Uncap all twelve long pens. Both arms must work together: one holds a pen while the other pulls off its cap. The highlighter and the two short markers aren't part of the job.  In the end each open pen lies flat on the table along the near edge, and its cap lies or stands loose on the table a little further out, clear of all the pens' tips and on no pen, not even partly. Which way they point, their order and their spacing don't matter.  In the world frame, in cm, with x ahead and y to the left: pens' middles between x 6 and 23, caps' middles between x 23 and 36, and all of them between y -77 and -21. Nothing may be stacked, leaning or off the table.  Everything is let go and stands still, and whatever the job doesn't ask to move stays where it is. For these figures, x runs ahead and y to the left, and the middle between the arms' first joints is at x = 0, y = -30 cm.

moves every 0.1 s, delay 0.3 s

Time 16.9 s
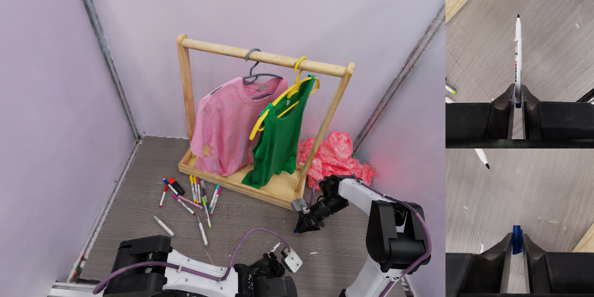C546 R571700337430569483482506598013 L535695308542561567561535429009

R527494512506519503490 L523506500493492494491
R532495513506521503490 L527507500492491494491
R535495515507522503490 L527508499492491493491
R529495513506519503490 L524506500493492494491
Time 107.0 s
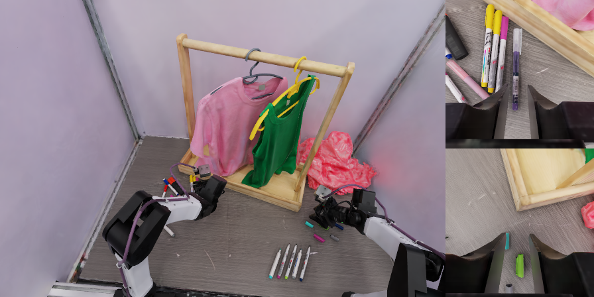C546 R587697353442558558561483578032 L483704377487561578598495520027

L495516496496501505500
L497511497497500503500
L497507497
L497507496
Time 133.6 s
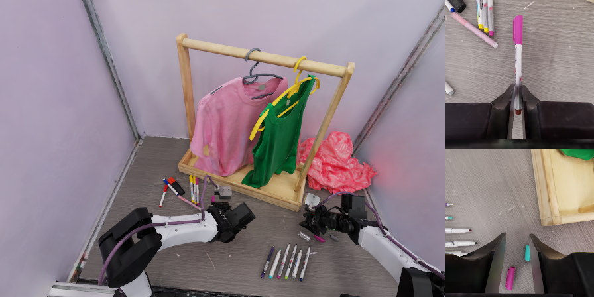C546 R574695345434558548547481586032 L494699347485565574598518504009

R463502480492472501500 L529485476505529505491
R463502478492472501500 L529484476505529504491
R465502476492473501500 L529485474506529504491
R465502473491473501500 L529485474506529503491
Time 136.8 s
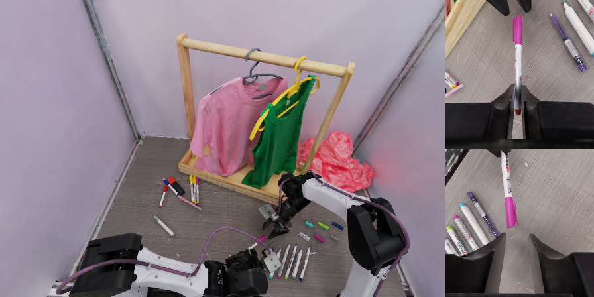C546 R539697331432564463453501588032 L519695314546556569548550428009

L499503500
L499502500
hold
hold
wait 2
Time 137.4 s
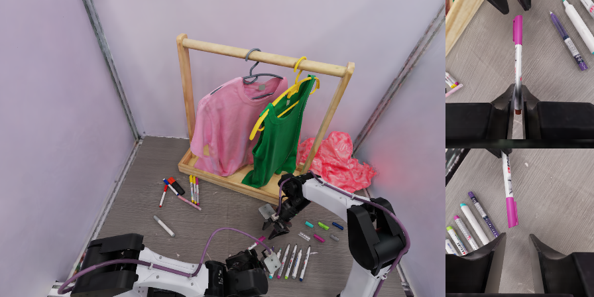C546 R540697331433564463453502588032 L519696314545556569548550428009

R492500495501497500500
R485499489501493500500
R479499484501491500500
R477499481501489500500
R483499485501492500500
R488499490500494500500
R494499496500497500468
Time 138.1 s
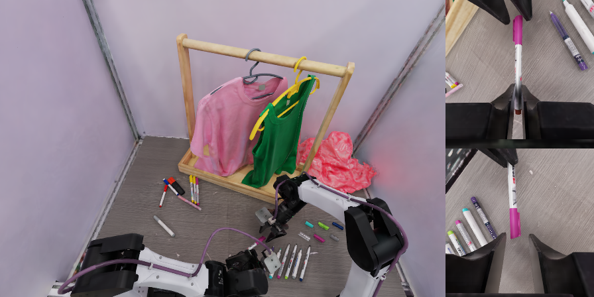C546 R536697328435564459448501585032 L518696314545556569548550428009

R497499498500499500468
R498499499500499500479
R498499499500499500487
R498498499500499500487
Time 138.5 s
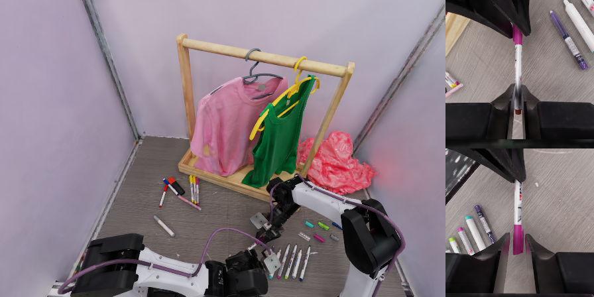C546 R532697325437564456443501582017 L518696314545556569548550428009

R498499499500499500487
R504501503501500497490 L495502500501500502491
R509503507503500495490 L490506499500500504491
R516506512505500493490 L485510498500500507491
R523509517506501490490 L479513497500500510491
R529508521508501487490 L473514496500500512491
R534508525510501485490 L467515495500500515491
R539505528508500490490 L468511492500500511491
R543503531505500494490 L469507489500500508491
R546507530504508494490 L477505491497498505491
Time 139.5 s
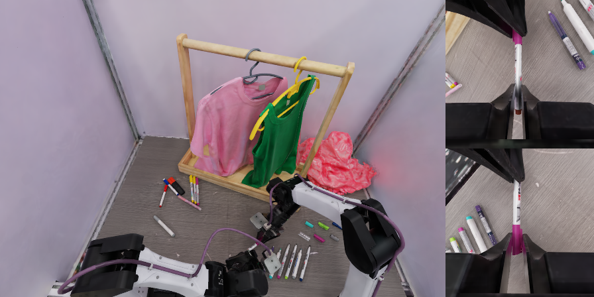C546 R532697324438564455443502582014 L519696314546556569548550428009

R541508521501515496490 L493501495494494500491
R526504505499519499490 L513493501492490491491
R517500503501522501490 L524491501490489487491
R515494511504527502490 L528492502489488485491
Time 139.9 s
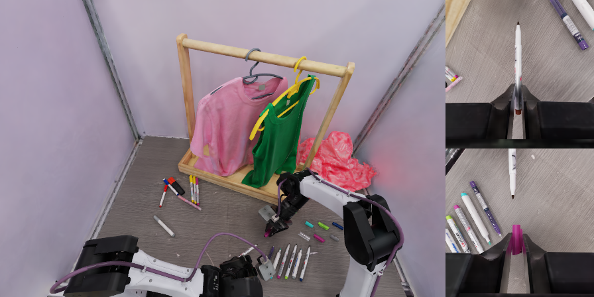C546 R543698332438568461448502586014 L513698311543560568544552427009

R514490519506530504490 L527496502488488485491
R512492520506531505490 L527497501488488485491
R511494519505531506490 L527498500488488485491
R511496518505530506490 L528497500488488484491
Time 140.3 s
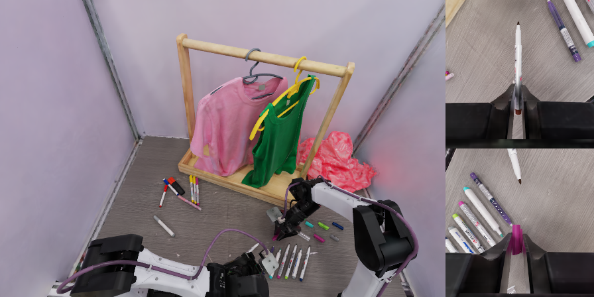C546 R550702330433569471465506594014 L517698311541561568554544428009

R511495520506531506490 L529497501489488484491
R511495521507531506490 L528497501489488483491
R511495521507531506490 L529497501490488483491
R512495523508531506490 L530498501490488482491
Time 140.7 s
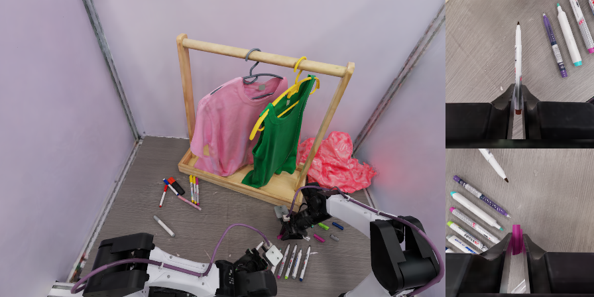C546 R555703331428568491493505600014 L522699311540563567565531431009

R513496524508531505490 L532497502491488481491
R515498524509531504490 L533497502491487480491
R516500525509532502490 L533497503492487479491
R516501525510532501490 L530500503492487479491
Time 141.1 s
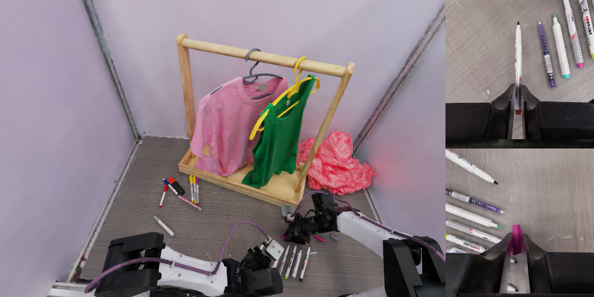C546 R558705331426566512520504598014 L527701310539564566575520437009

R515502527511533500490 L526504503493487479491
R512503524508525500490 L520506504495490485491
R510501523506518500490 L515507504496493490491
R506499521505511500490 L509507504498495494491
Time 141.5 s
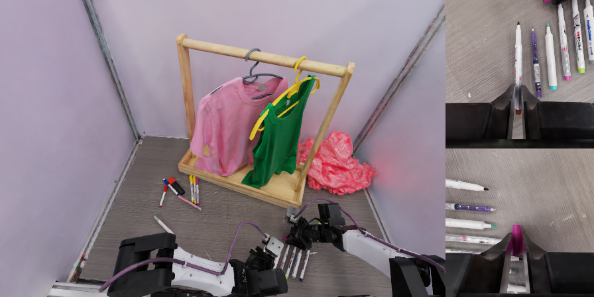C546 R561709331431565532545504589014 L532705310539564566583507444009

R505502516503507499490 L507505504499497496491
R504502512503505499490 L507501504499497496491
R504501511503504499490 L505502505499498497491
R504501510502503498490 L503503505499498498491
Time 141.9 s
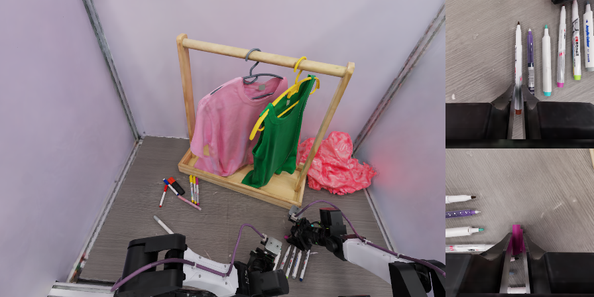C546 R563711334437565543558503581014 L534708310539564566586500449009

R504501511501503498490 L502505504499498499491
R504501511501503498490 L501506504
R504501510501503498490 L502505504
R505501509501503498490 L503502504
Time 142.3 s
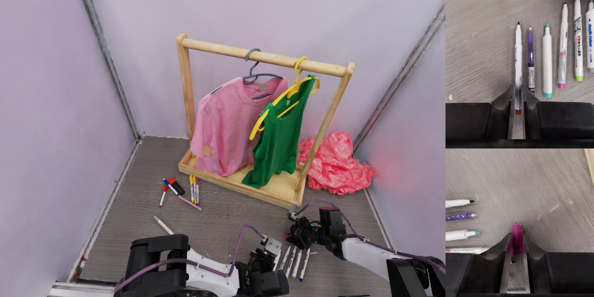C546 R563711335437564544559503581014 L534710310539564566586500449009

R505501508501503498490 L503501504
R505501508501503498490 L503500504
R505501507501503498490 L502500504
R505501507501503498490 L502500504
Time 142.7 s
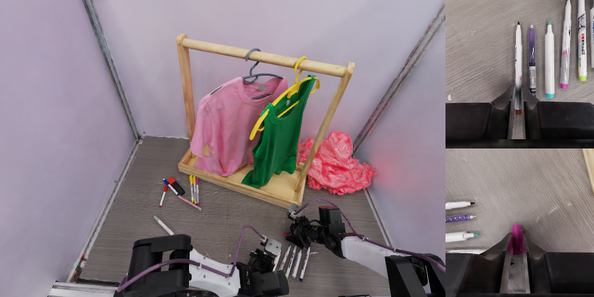C546 R563711336437564543559503581014 L534711310538564566586501449009

R505501505501503498490 L502501503
R504501504501503498490 L501501501
R503501502
R503501502
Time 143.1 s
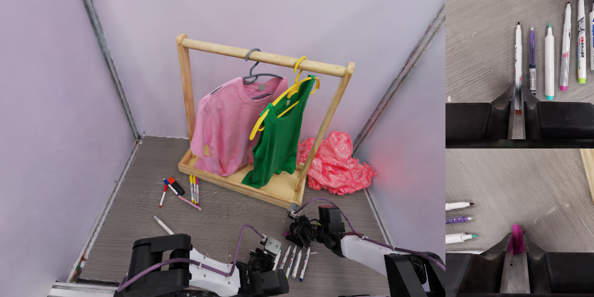C546 R563711337437564544559503580014 L534711311538564567587500450009

R502501501
hold
hold
hold
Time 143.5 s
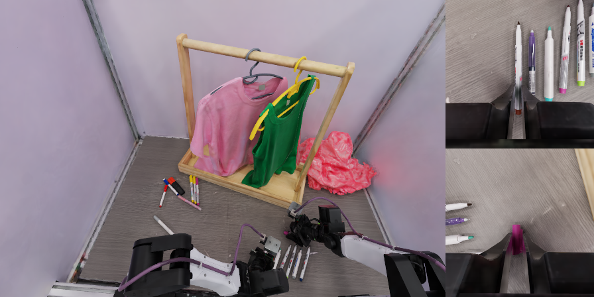C546 R564712338439564546561502579014 L535711311538564567587499451009

R500501498
R500501498
R499501498
R499501498
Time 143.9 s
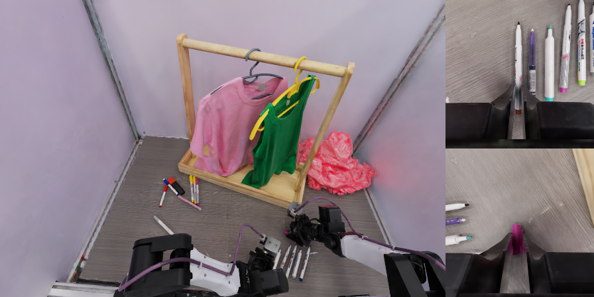C546 R564712338439565546561501579014 L534711311538564567587499451009

R499501498
R500501498499499500514 L500500500500500501514
R500501498500499500511 L500500500500500501508
R499501498500499500510 L500500500500500501507
R499501498
R500501498
R500501498
R500501498
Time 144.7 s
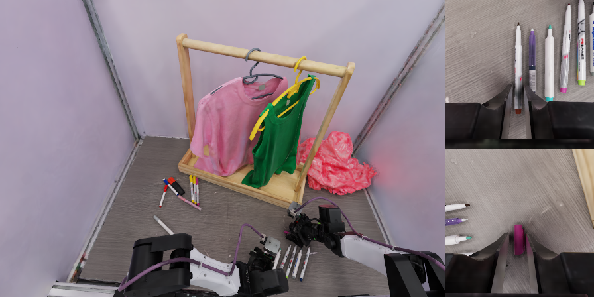C546 R564712338439564546561501579024 L534711311538564566587499451017

R500492501503500500500 L504489500501500497500
R500482505507500500500 L507479501501500494500
R499468509513500501500 L510463501501500489500
R498453514519500502500 L513448502501500484500
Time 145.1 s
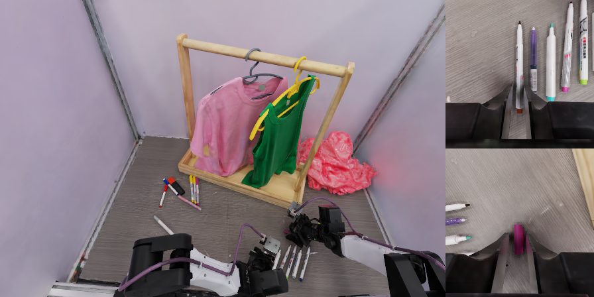C546 R564712338439564546561501579024 L534712311538565566587500451017

R496451517520499503508 L502446512502495485511
R495457516517498503508 L490455522501491489511
R495470511512498503506 L481472525501489495508
R496478509508498503500 L470487530500486499500
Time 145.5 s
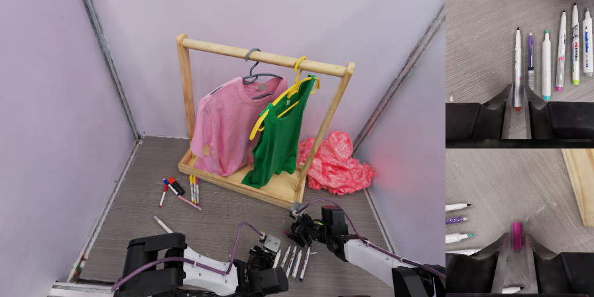C546 R565706339441561552562494578025 L535706311541562567587495451018

R496480509507498503500 L465493530500485501500
R496480508507498503500 L460493532501483501500
R495481508507498503500 L465493527502486500500
R494481508507498503500 L464493526502485500500
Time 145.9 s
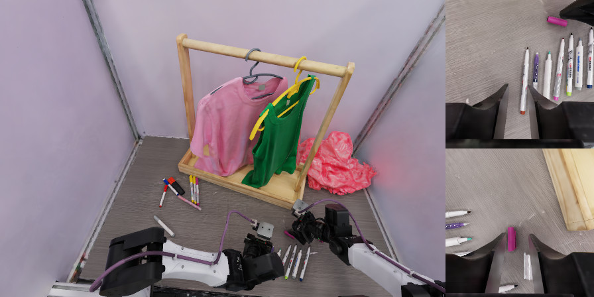C546 R565702340441558556562489577031 L531698318538560570591489459028

R494481508507498503500 L462493526502484500500
R495482508507498503500 L457493531502481500500
R496485508506498502500 L452493532503479500500
R496488507504498502500 L450494530503479500500
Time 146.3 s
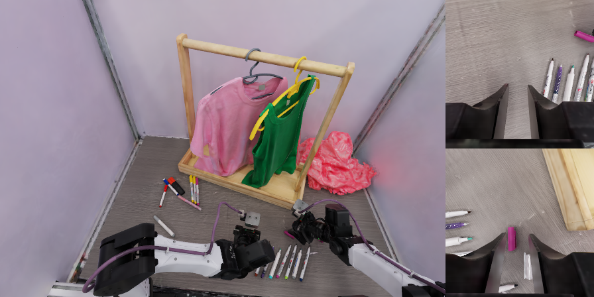C546 R565701340441557557562488577031 L522698326528562573595490472028

R497491506503499501500 L451495526503480500500
R498493505 L450496524503480500500
R499496503 L449496523503480500500
R500498501 L450496520503480501500
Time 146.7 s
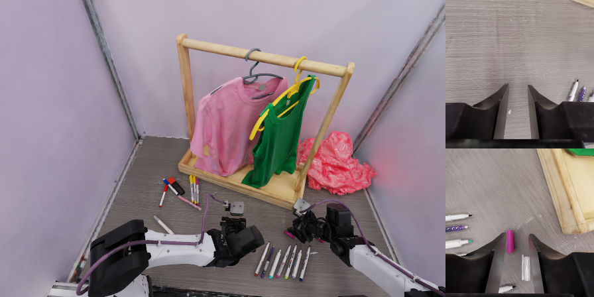C546 R564699341439554558562486578031 L511698335514563577599490490028

L449496518503480501500
L448497515503479501500
L449498513503481501500
L447499510503480501500
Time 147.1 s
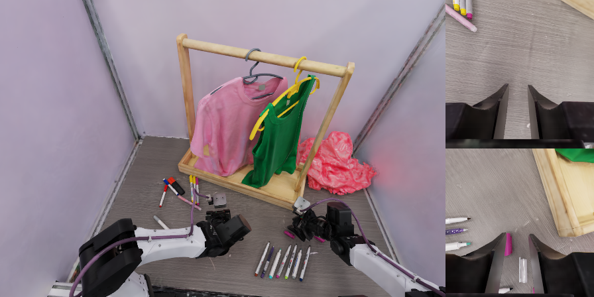C546 R564697342439553559561485577031 L498698342499563577599490509028

L446500508503479502500
L450499506503481502500
L449500504502480502500
L447501501502479502500
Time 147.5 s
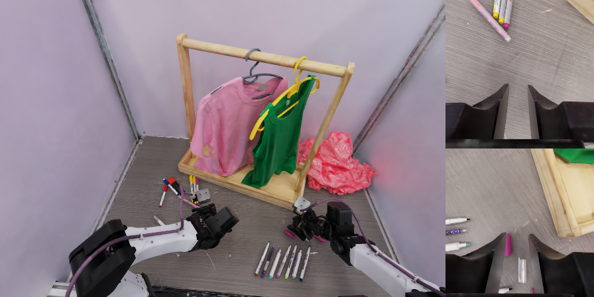C546 R564697343439553559561484577031 L484699346485564576596489528028

L450501500502481502500
L450503496503481503500
L453503494503482503500
L456503494503483503500
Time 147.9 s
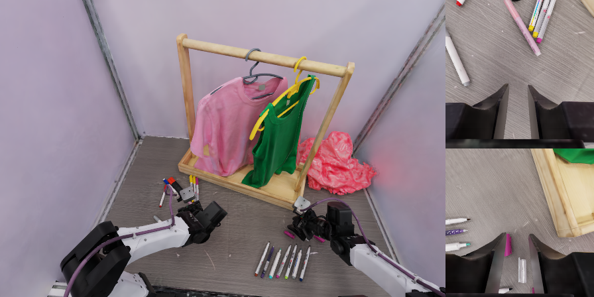C546 R564697343439553559562485577031 L471700348471565571588489546028

L464501495502486503500
L470500496503487503500
L474501496503489503500
L475502495503490503500
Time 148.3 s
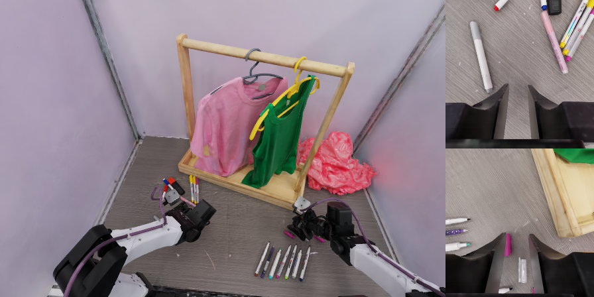C546 R564697343439553559562485577031 L460702347460565564579489560028

L476503495503491504500
L478502495503492504500
L480500497503492503500
L480500497503493503500
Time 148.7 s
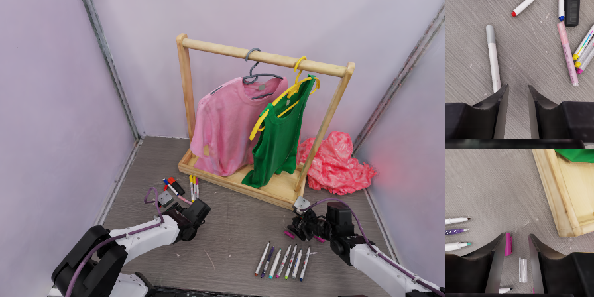C546 R564697342439553559562485577031 L455704346455565561573488567028

L480501497503493504500
L483501496502494504500
L486499498503496504500
L489497499503497504500
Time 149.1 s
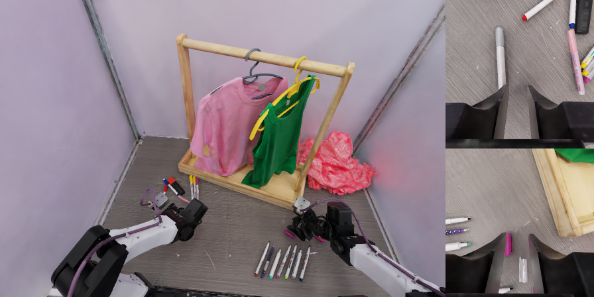C546 R564697342439553559562485577031 L451705346452565558569488571028

L489497498502498504500
L490497498502498504500
L490497498502498504500
L491497499502498504500
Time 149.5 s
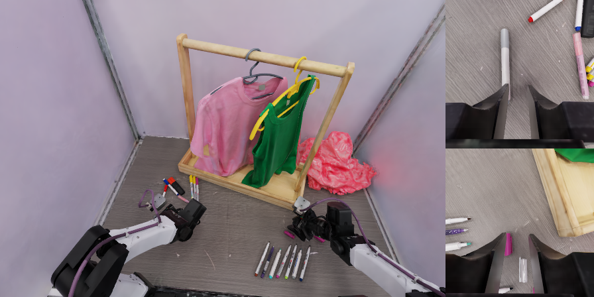C546 R564697342439553559562485577031 L450705346450566557567488573028

L494497499502499503500
L496498500
L498499500
hold
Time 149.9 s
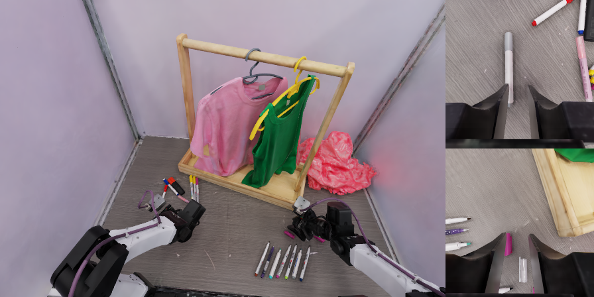C546 R564697342439553559562485577031 L448705345448563557567489574028

hold
hold
hold
L496509497496499502500
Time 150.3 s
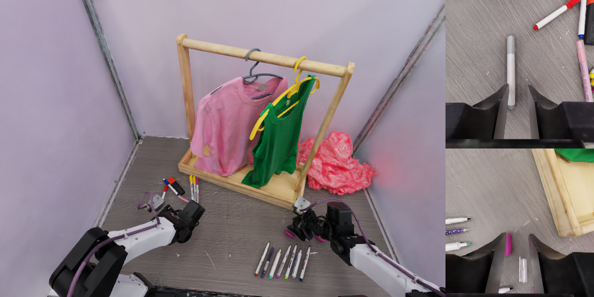C546 R564697342439553559562485577031 L447705345447562557566489574028

L491517495492497504500
L490522492490498506500
L492524491488499507500
L497518492491500505500
L499514494493501503500
L500508496496501502500
L501505498
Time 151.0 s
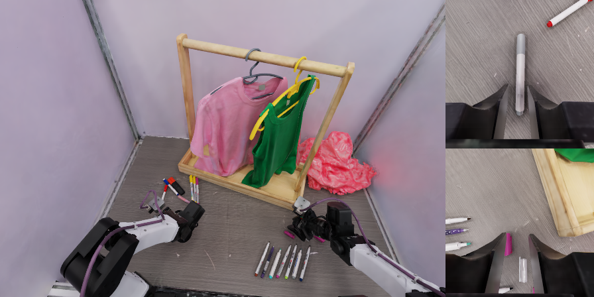C546 R564697342439553559562485577031 L444710343441563551565499576028

L502505498
L502505498
L502505498497501500472
L501505498497500500472
L501505497497500500483
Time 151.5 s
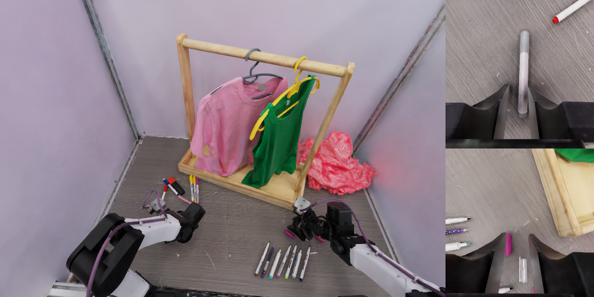C546 R564697342439553559562485577031 L444712343440563549565502576028

L502504497497501500488
L502504497497501499488
L502505497497500499488
L506492502503500495490
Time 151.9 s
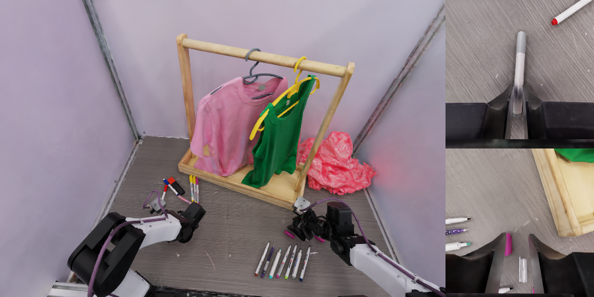C546 R564697342439553559562485577031 L443712343439562550565502576012

L510479507509501491490
L512465511515501486490
L513452516521500483490
L510459513518500487490
L516471507508508494490
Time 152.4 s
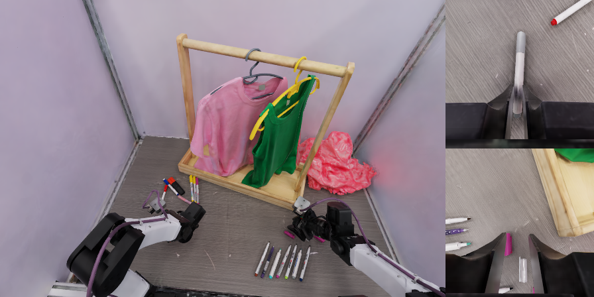C546 R564697342439553559562485577031 L444710344441563551565499576012

L524482503499516501490
L533485503495522504490
L540483506495526505490
L543481508497527505490
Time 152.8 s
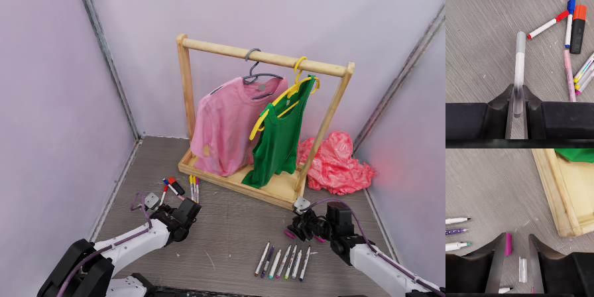C546 R564697342439553559562485577031 L447700347449561561565480573012

L544484508497528506490
L545486507497528506490
L547485508498528506490
L550484508500528505490
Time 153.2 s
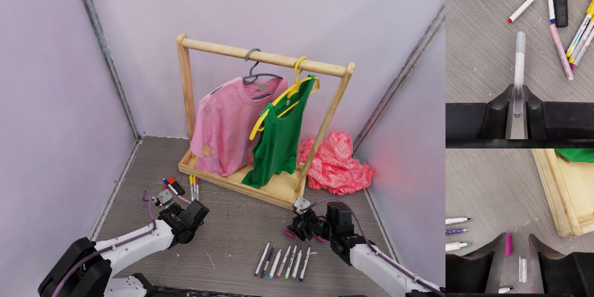C546 R564697342439553559562485577031 L456698345460563567581491557012

L551484506501528504490
R494499499499492500500 L551484504501528505490
R488498497497485500500 L551484503502528505490
R481498495496478500500 L552483502502528504490
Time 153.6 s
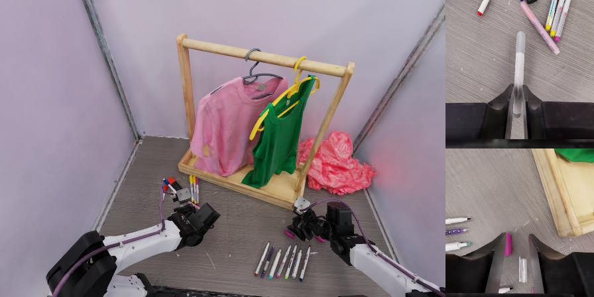C546 R564697342439553559562485577031 L467699344472564571594503534012

R478503491494474500500 L552484500503527504490
R476509484492472499500 L552483498504527504490
R475510480492470499500 L553483497504528504490
R475509479492470499500 L553483495505528504490
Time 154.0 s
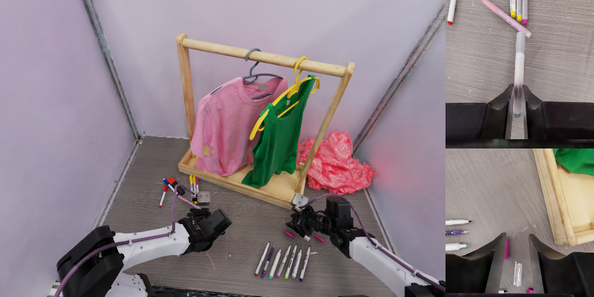C546 R562694344434553553553484583031 L478699342485565574599514508012

R476509478492470500500 L553483493505528503490
R477509477491470500500 L554483491506528503490
R478510475491470499500 L554483489506528503490
R479509474491471499500 L553482487507527502490
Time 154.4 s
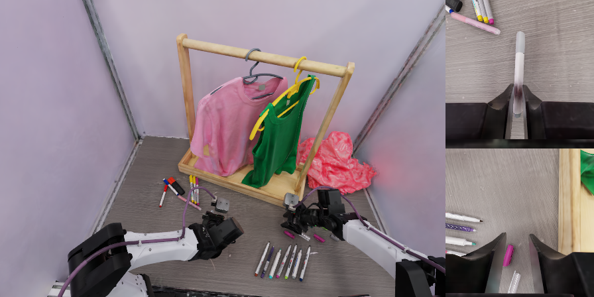C546 R555695344425558533531486594031 L489699338498565576595525482012

R480508472491471499500 L553482486507527502490
R481507470490471499500 L553482484508527501490
R482507470490472499500 L553482482508527501490
R483507469490473499500 L551482481509526499490
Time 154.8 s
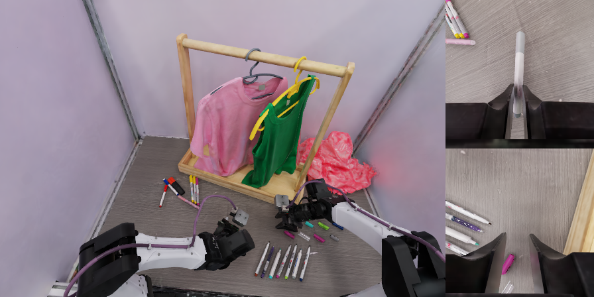C546 R549696342422562510504489599031 L499700332511565576584535458012

R486506470490476499500 L547481483508524498490
R490505472490480499500 L543480486507520496490
R495504476491486500500 L534481492505514495490
R498504477491489500500 L530482493505511494490
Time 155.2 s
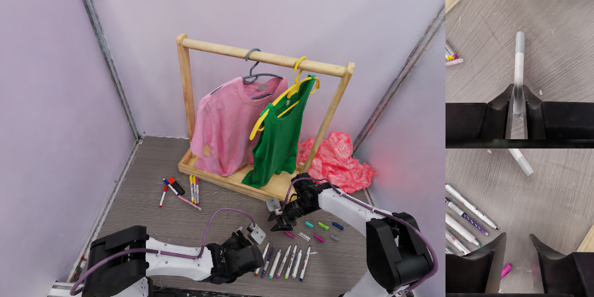C546 R543697339425565489478492597031 L509701325525563574566544440012

R499505479491491499500 L529482493504510494490
R497505481492491499500 L529482491504510493490
R497505483492492499500 L528483491504510493490
R499506483492492498500 L527483492504509493490
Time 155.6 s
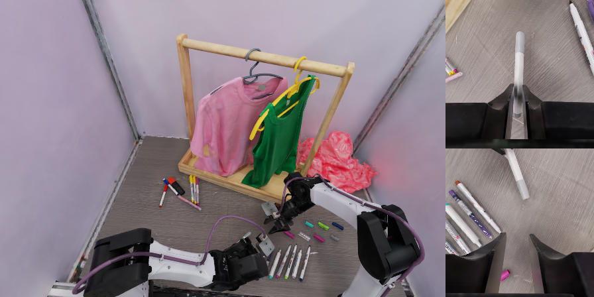C546 R541696336428565477465493593031 L514700322532562572556549433012

R500506484492493498500 L526483493503508493490
R500506484492493498500 L525485493503508493490
R501506484492494497500 L523485494503507493490
R502506485492495498500 L522484495502505492490
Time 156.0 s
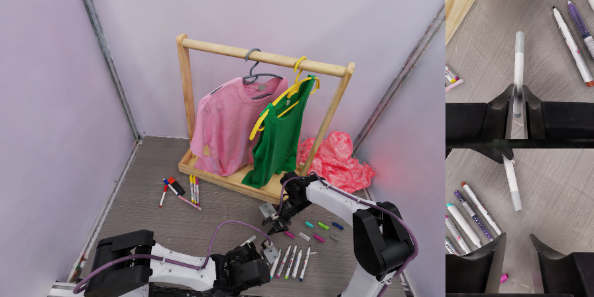C546 R539696335430565472458494591031 L517700319537560571550552430012

R504506486492497498500 L520484497501504492490
R504506487492498498500 L518485498501503492490
R504506487492499498500 L518485499501503492490
R504506488492499498500 L518485499501502491490
